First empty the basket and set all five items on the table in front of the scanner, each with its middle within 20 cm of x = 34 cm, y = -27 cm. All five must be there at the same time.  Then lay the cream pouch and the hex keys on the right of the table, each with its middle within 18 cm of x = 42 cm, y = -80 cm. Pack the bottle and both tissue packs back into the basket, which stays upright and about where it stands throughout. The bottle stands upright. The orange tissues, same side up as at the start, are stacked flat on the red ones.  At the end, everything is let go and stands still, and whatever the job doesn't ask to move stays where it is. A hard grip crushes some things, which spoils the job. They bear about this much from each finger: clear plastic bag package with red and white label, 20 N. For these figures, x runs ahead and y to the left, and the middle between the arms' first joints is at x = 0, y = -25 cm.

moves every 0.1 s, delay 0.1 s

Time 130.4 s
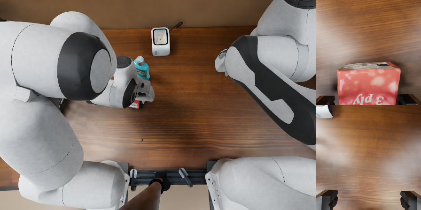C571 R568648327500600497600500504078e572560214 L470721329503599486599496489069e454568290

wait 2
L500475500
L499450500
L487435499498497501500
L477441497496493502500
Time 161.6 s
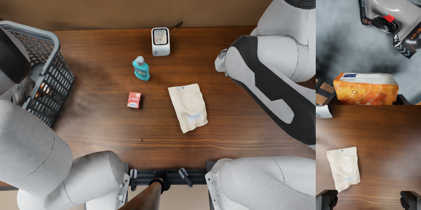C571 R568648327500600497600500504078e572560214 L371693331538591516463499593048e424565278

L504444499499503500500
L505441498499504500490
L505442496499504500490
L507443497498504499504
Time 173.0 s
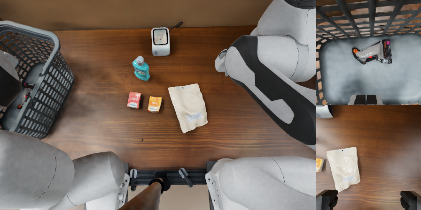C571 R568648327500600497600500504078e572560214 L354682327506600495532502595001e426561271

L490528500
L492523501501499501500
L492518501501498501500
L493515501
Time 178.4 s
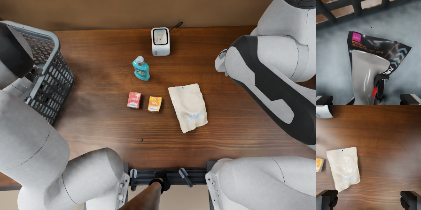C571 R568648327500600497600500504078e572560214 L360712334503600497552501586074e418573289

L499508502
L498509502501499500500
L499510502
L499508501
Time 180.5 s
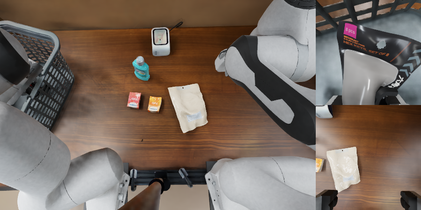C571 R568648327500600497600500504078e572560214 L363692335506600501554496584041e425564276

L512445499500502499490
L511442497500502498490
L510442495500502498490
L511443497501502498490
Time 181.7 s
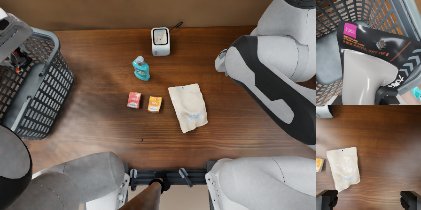C571 R568648327500600497600500504078e572560214 L391641339514599503571488569041e442553240

L534499504500508498490
L534499505500508499490
L535499505500508499490
L535499505500508499490
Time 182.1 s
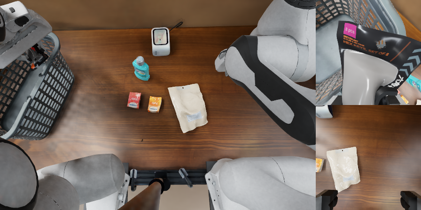C571 R568648327500600497600500504078e572560214 L403641342516599501578486561041e443553237

L533500505501508499490
L533499505501508499504
L534499505501507498500
L534501505500507499490
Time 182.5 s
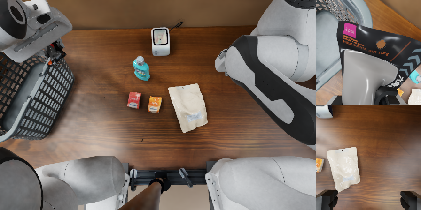C571 R568648327500600497600500504078e572560214 L420641345519598500585483549041e444553236

L533502505500508499490
L533502505500508499490
L533504505501508498504
L533506506501509499500
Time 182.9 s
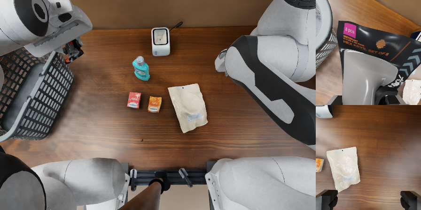C571 R568648327500600497600500504078e572560214 L432642347521598498590482539041e445553237

L533508506500508499490
L532508506500507500490
L531509506500507500490
L532510506501506501504
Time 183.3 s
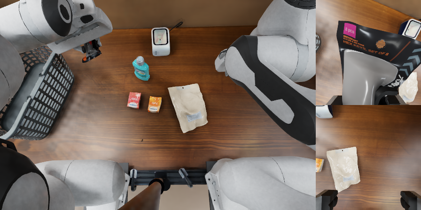C571 R568648327500600497600500504078e572560214 L448646350521598496595481526041e445553241

L532513506500506501500
L531514506500506502490
L529514506500505502490
L529515506501505502504
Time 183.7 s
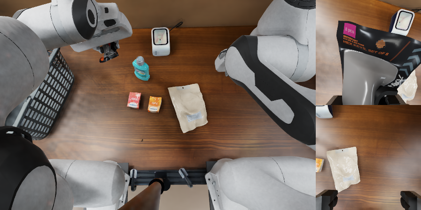C571 R568648327500600497600500504078e572560214 L462652353518598495597483517041e447553246

L529516505501505501500
L529518505500505501490
L528518505500505502490
L528517506501506502504
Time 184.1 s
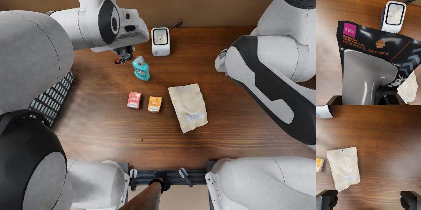C571 R568648327500600497600500504078e572560214 L473659355517598494598484510041e449554252

L528517506501506502500
L528518505500505502490
L528518506500505502490
L529518506501506502504
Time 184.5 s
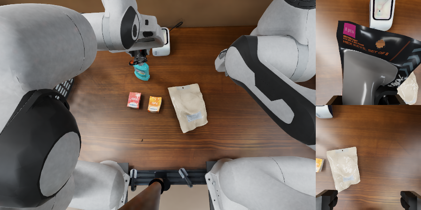C571 R568648327500600497600500504078e572560214 L485666357514599493599486501041e452555261

L528518506501505502500
L527518506501505502500
L528517506500506502490
L528517506500506503490
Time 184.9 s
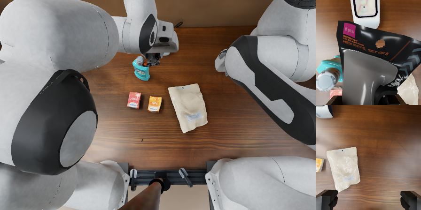C571 R568648327500600497600500504078e572560214 L497674359512599493599487492041e456558270

L529517506501505503504
L528518506501505502500
L528518506501506502500
L528518507500506502490
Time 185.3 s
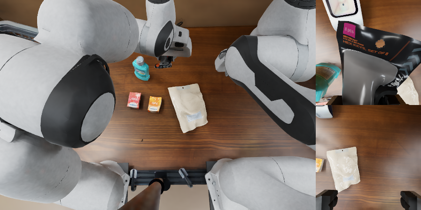C571 R568648327500600497600500504078e572560214 L510682361509599492598490483041e461563279

L529517507501505502490
L527520505501505502504
L524522505501506502500
L523524505500506502500
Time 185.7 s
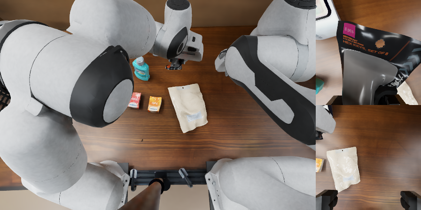C571 R568648327500600497600500504078e572560214 L521691363506600492596492474041e466569288

L519527506501504502490
L514530505502502503490
L511532504502501503504
L507532503502501503500
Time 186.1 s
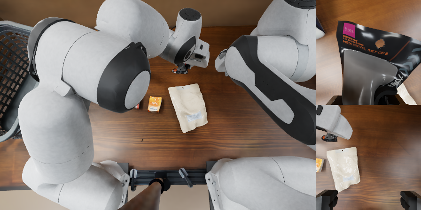C571 R568648327500600497600500504078e572560214 L529705364502600493595496470041e473578296

L503529503
L500525502502500502490
L500520502
L501510501501500501504
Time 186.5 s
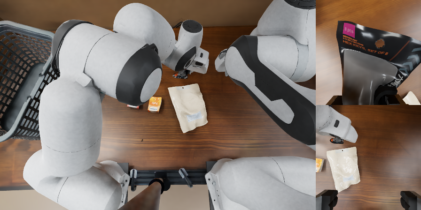C571 R568648327500600497600500504078e572560214 L529715364500600495595498470040e476584300

L500508501
L499508502
L500511501501500501490
L501510501
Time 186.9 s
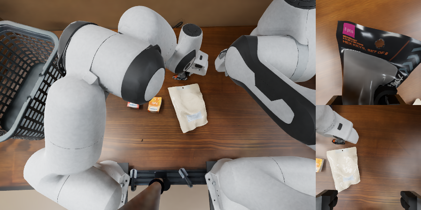C571 R568648327500600497600500504078e572560214 L529719364500600495595498470041e477586301

L500506501501500501504
L499505501
L499506501
L500507501501500501490
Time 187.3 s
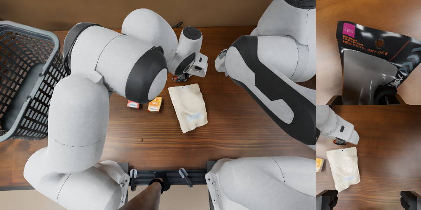C571 R568648327500600497600500504078e572560214 L529722364500600495595499470041e479588302

L501504501501500501504
hold
hold
hold
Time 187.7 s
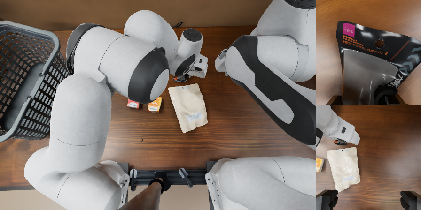C571 R568648327500600497600500504078e572560214 L529723365499600496595500470041e479589303

hold
hold
hold
L500500500500500500529
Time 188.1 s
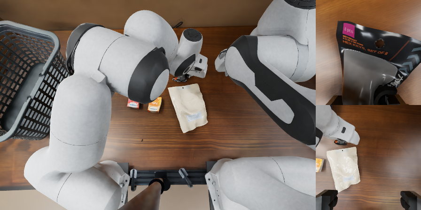C571 R568648327500600497600500504078e572560214 L529723365499600496595500470040e479589303

L500500500500500500529
L500500500500500500519
hold
hold
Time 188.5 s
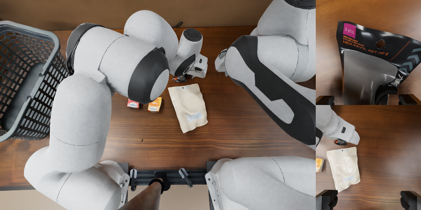C571 R568648327500600497600500504078e572560214 L529723365499600496595500470069e479589303

hold
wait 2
L500475500
L499450499
L490445481497496501500
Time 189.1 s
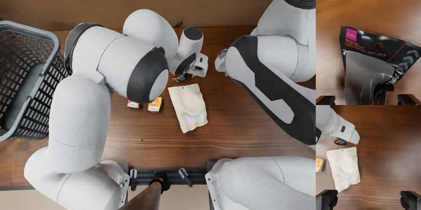C571 R568648327500600497600500504078e572560214 L530714366499600497595500470069e477585299

L481462463494493501500
L480491459494493500500
L483498466496493500500
L484498470497493500500
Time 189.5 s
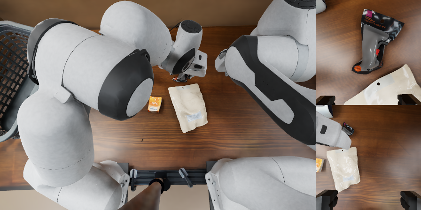C571 R568648327500600497600500504078e572560214 L522704351497599489598501480069e471572289

L480497471496494500508
L476498473496494500508
L474499476496493500505
L473499479498496499500
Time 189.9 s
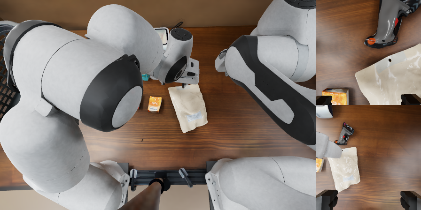C571 R568648327500600497600500504078e572560214 L513704340497598483599501490076e467567284

L470499483
L467501486
L466502490
L467502493
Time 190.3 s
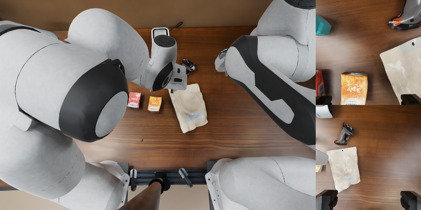C571 R568648327500600497600500504078e572560214 L498704333498598482600500490076e462563279

L466501494
L465501494
L466502494
L470502495
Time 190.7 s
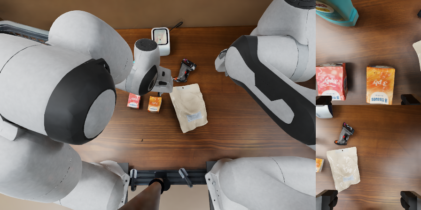C571 R568648327500600497600500504078e572560214 L483705331498598482600500491076e458561277

L481501497
L485500497
L486500497
L483501497
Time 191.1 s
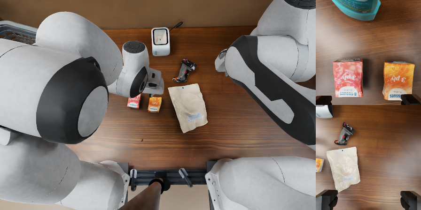C571 R568648327500600497600500504078e572560214 L477705330498598482600500491076e456561276

L486500498
L491500499
L492500499
L492500499
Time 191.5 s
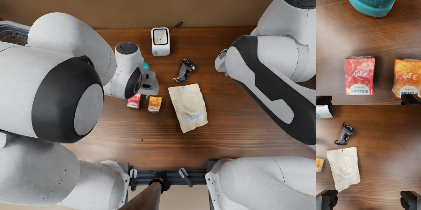C571 R568648327500600497600500504078e572560214 L473705329498598482600500491076e455560276

L492500499
L492500499
L493500499
L496500499
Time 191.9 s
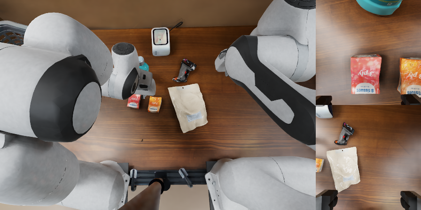C571 R568648327500600497600500504078e572560214 L470706329498598482600500491076e454560276

hold
hold
hold
L500513500500501500500
L500524500500502500500
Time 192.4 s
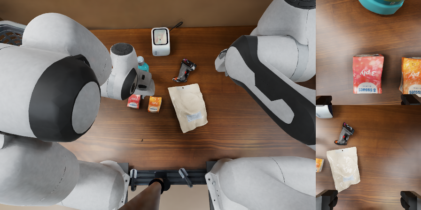C571 R568648327500600497600500504078e572560214 L470708329498598482599500490076e455562279

L501530501
L501523503500502500500
L500513503
L499511502
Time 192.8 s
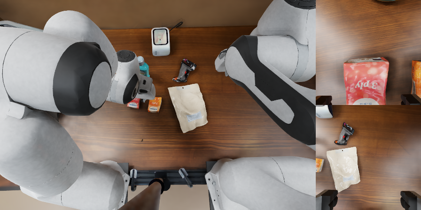C571 R568648327500600497600500504078e572560214 L470716329498598482599500487076e456566286

L499511502
L500511502500501501500
L501509502
L500508501
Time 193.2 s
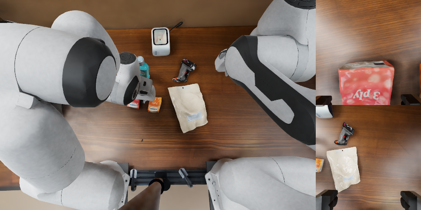C571 R568648327500600497600500504078e572560214 L470720329497598482599500486076e457568290

L500508501
L499509501500501500500
L500506502500501500460
L500503502500500500460
